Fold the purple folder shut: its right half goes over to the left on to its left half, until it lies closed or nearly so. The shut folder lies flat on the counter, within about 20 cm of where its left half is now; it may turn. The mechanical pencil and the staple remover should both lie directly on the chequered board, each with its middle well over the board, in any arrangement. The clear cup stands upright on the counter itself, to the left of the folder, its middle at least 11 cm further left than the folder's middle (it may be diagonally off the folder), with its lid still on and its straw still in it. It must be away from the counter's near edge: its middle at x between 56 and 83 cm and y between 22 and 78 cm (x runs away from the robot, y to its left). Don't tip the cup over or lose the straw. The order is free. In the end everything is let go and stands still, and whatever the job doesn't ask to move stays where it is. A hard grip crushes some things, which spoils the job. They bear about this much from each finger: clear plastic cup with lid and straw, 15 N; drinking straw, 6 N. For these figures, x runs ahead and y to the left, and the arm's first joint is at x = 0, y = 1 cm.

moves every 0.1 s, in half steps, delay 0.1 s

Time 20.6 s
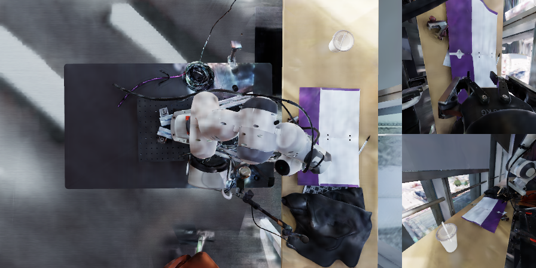C589 R632981230559579516581441495058e547835252

R438516430474506494500
R440518430474506492500
R441522424475506490500
R444522438478504493500
R445522446480504495500
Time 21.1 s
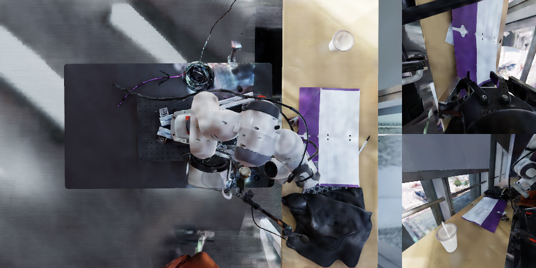C589 R627982215565576501576435500058e547835250

R449520457482504497500
R452520463484504497500
R454518469486504497500
R455518475488504499500
R457518481488504499500
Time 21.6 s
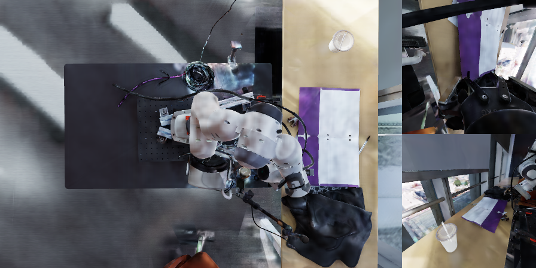C589 R624983205568573492573432503058e548836248

R459516483490502499500
R459516487490502501500
R459516487490502501500
R459516487490504501500
R460516491492504501500
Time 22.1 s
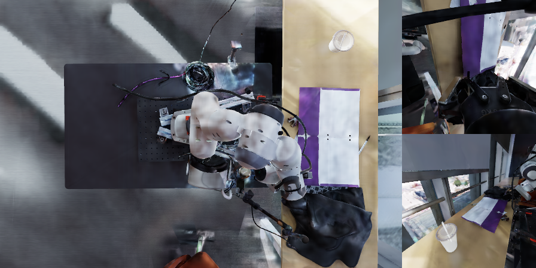C589 R623984201570571489572430506058e549837247

R460514497494502502500
R462514502
R464512506
R464512506
R464512506
